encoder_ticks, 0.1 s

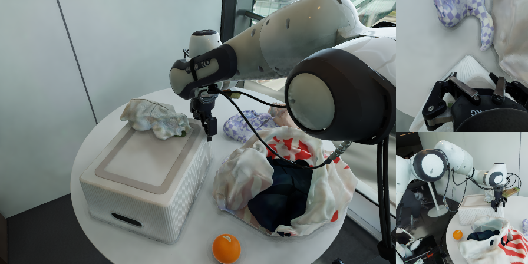R joints 8 44 -2 -81 2 124 -89, 718 85 120, -1 0 -100, -100 -7 1, 88. Camera 77 340 706, 72 -27 -64, -35 -94 0
2138,2546,2028,1127,2071,3461,1032,88

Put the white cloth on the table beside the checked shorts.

2190,2516,2034,1078,2061,3489,1094,88
